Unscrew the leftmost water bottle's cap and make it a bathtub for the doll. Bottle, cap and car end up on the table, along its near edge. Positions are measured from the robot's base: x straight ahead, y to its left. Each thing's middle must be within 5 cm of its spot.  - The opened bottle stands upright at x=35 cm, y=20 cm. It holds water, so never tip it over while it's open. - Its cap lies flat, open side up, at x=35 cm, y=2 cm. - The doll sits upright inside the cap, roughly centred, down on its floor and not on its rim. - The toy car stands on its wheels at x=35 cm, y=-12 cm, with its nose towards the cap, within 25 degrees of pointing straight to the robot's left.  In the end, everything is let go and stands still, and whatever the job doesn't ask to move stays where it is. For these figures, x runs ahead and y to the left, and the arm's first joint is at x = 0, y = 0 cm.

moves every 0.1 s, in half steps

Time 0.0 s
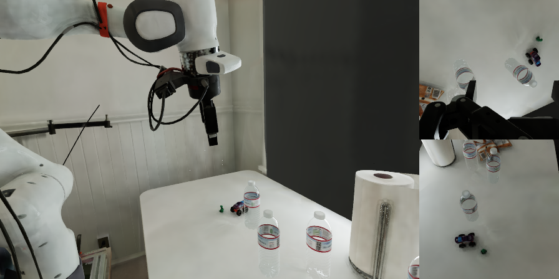C510 R497524384506595530491470595087e374467344

R500500500497456486500
R500500500496414472500
R501500498493380461500
R503498493492364455500
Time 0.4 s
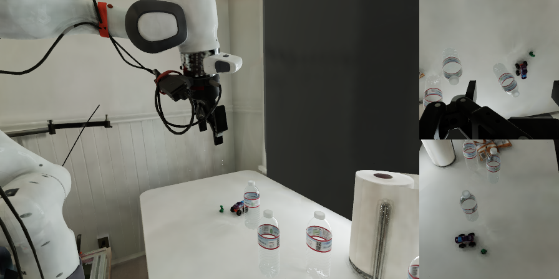C510 R496525385505595531451476583087e375467342

R518512508497396460500
R533524527503430467500
R545540543508456473500
R551552552511466477500
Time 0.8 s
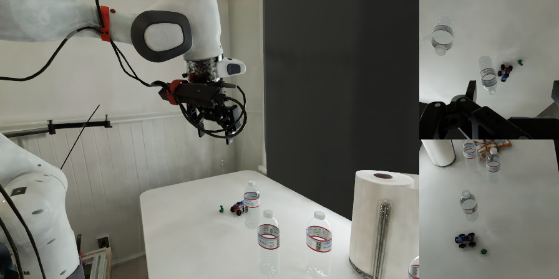C510 R501528389508594534420486559087e378467337

R557556559514472480500
R560556562518474481500
R560556564520476481500
R560554564521478483500
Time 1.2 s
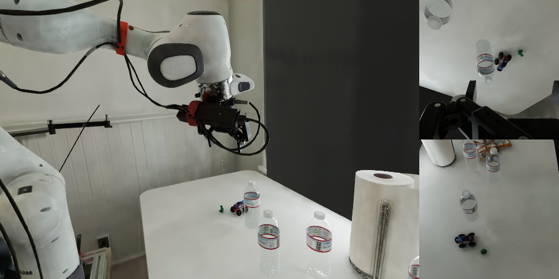C510 R508537398512590542413489547087e385466338

R558554565521478483500
R556554565521478483500
R556552565519478483500
R557554567519478483500
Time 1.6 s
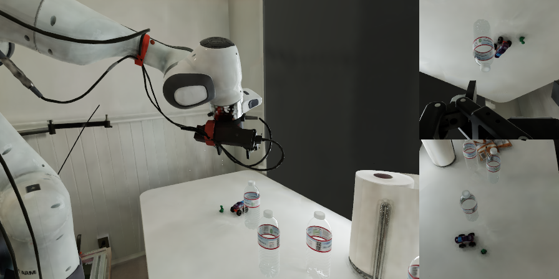C510 R515545408513584553407491537087e395464340

R557554569521478485500
R557552569521480485500
R559550568519480485500
R561550570519480483500
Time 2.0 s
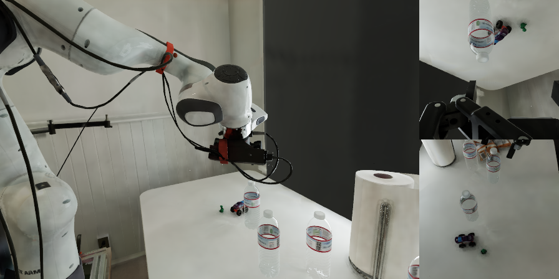C510 R520553418511576564404492526087e405464346

R562548572519480483500
R562550574519482485500
R558552575520480487500
R554552576518478488500
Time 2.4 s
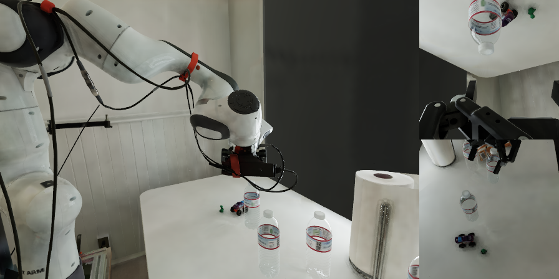C510 R525561429510568573402495517087e415465358

R554556574518480488500
R551554570518480490500
R547552561516482490500
R540538542511486493500
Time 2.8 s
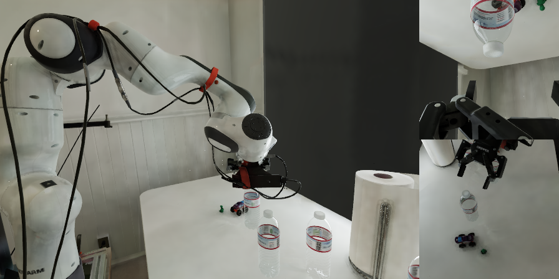C510 R529570439505561579400497509087e424469372

R535534529509490494500
R530526522507494494500
R523522519509494494500
R520518516507494496500
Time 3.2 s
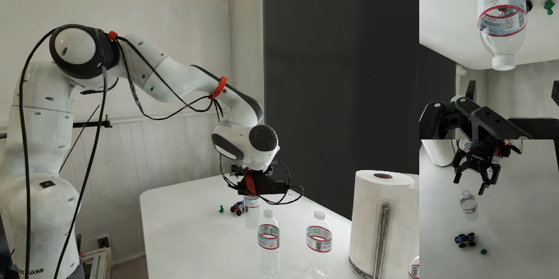C510 R531575442504560580400498506087e429472378

R518516514507496496500
R517508510505496497500
R514508509505498497500
R512506509505498497500
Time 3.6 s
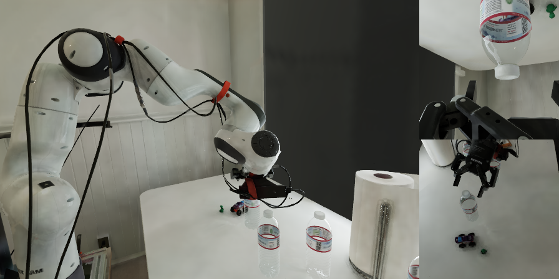C510 R532578443503559580400499505087e431474380

R512508507505498497500
R512510507505498497500
R512504506505498497500
R512500506505498497500
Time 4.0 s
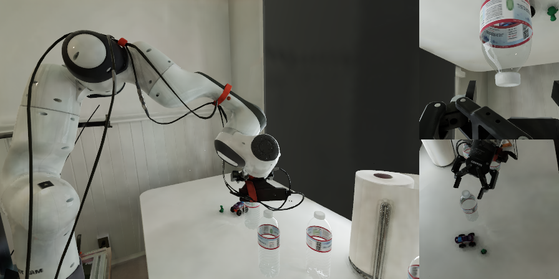C510 R532580443503559580400499505087e432474381

R512496506505496497500
R512492506505496497500
R512492506505498497500
R512492506
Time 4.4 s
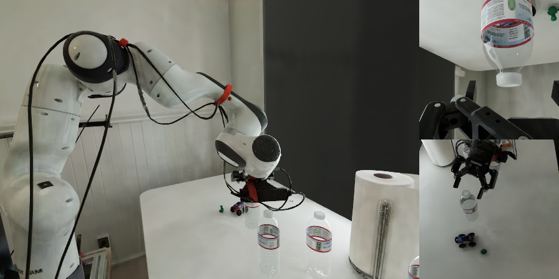C510 R533580443503559581400499505087e432475381

R510494506
R505498505
R503500503
hold
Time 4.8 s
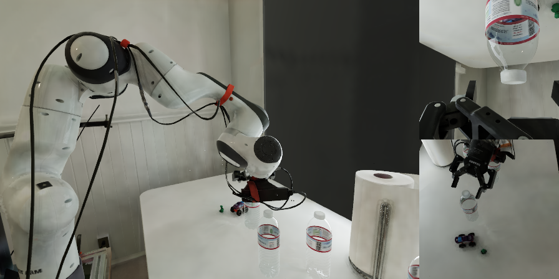C510 R534580444503557582400500504087e433475381

hold
hold
hold
R500500500500500500460
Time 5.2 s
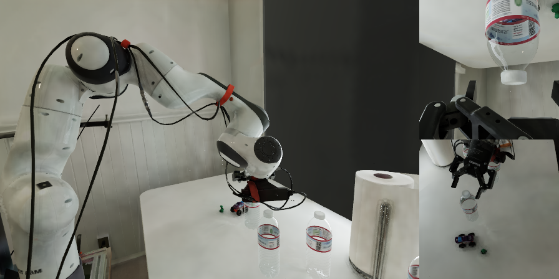C510 R534580444503557582400500504086e433475382

R502500500500500500460
R502500500500500500460
R502500500500500500460
R500500500500500500460
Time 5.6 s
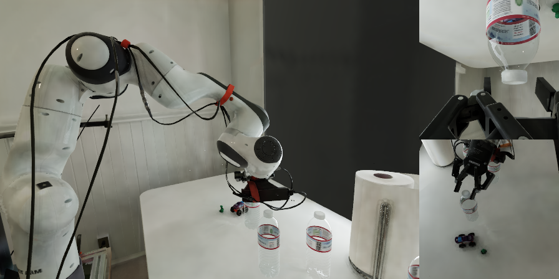C510 R534580444503557582400500504052e433475382

R500502500500500500460
R500502500500500500460
R500502500500500500463
R500500500500500500472
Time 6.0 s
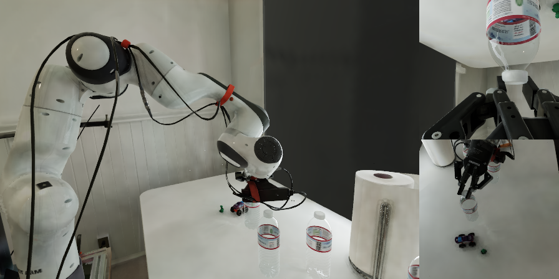C510 R534580444503557582400500504027e433475382

R500500500500500500473
R500500500500500500473
R500488500500500500473
R498476500
R485460499
R471442499
R442438497
R413438496500504500490
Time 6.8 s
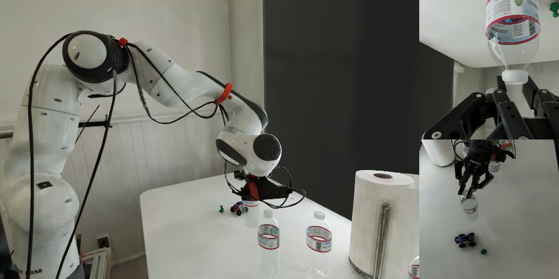C510 R532578444503558582400501503027e431474380

R410444494500506502490
R394452494501506504490
R387456491501506504490
R391462490501506504490
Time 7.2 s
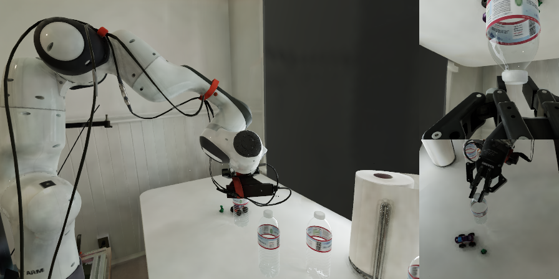C510 R521576444504558581400501505027e423469372

R385462490502506501490
R383462490502506501490
R389462489
R387460489
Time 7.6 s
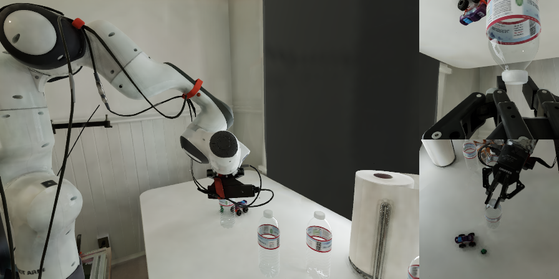C510 R507576443505559581400500507027e415465363

R385462490504504499490
R391462490504504499490
R389464491504506499490
R387462491506506499490
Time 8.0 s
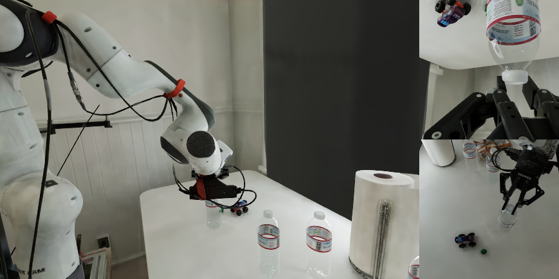C510 R493576442506560580400500507027e407464352

R396462493506508501490
R394462494506508501490
R391464492506508501490
R398464493506508501490
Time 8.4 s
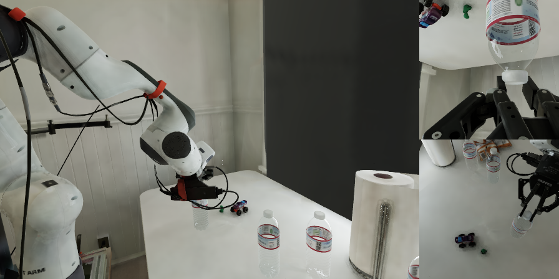C510 R480575442507560580400500508027e400464343

R398466493506508501490
R404466493506508501490
R417468495506508501490
R429476494506508501490
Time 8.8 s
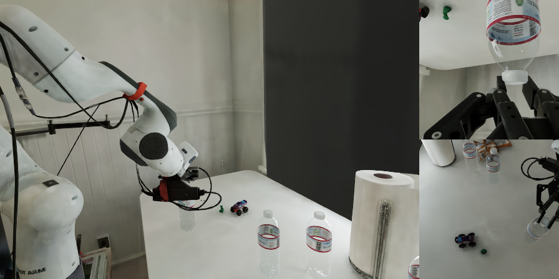C510 R467575441508560580400500510027e393466334

R443484495506508501490
R455490494506506499490
R469490497506504499490
R481494496503502497490
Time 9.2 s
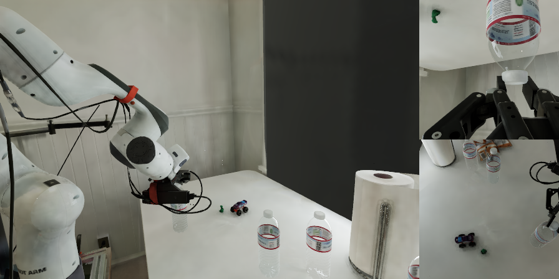C510 R461576441508559580401498512027e390467331

R489494498503502495490
R494496499503502495490
R494498499
R496504501
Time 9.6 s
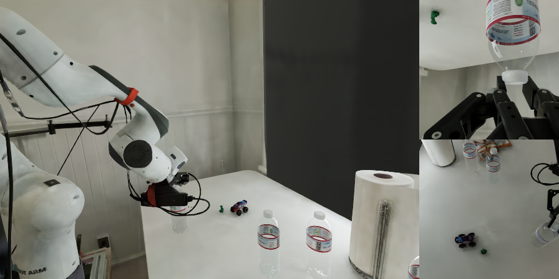C510 R460577440509558581401499512027e390467331

R496508501
R497504503
R497498503
R499492504
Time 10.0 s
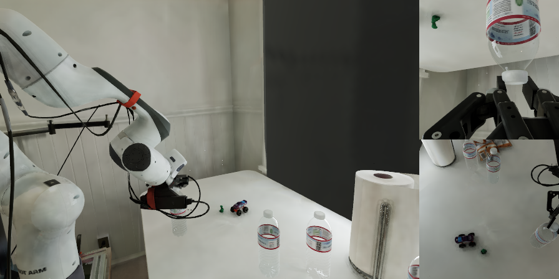C510 R460579440510559580401500513027e391467332

R499488504
R499488504
R499488504
R499488504
R501488504
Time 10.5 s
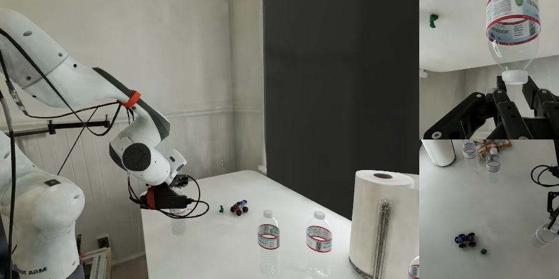C510 R460579440509558581401500512027e391467332

R502488501
R504490499
R504492499
R503496497
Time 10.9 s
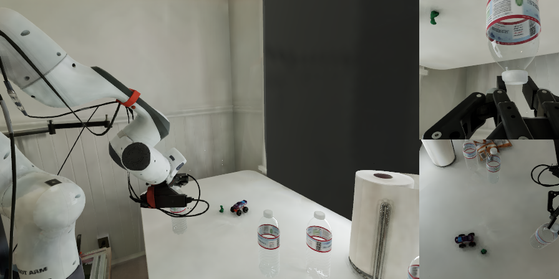C510 R460578441510557581401500513027e391467331

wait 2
R498504499
R498504499
R498504499
R498510499
R498516499
R498516499
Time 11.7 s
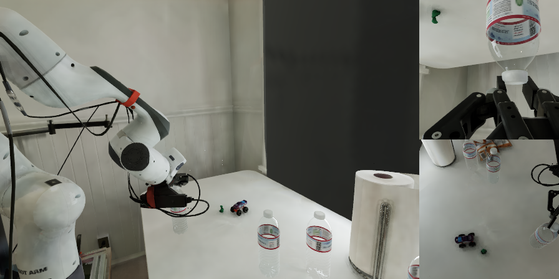C510 R460578440511557581401501513027e391467331

R498520500
R500522502
R501526504
R501522504
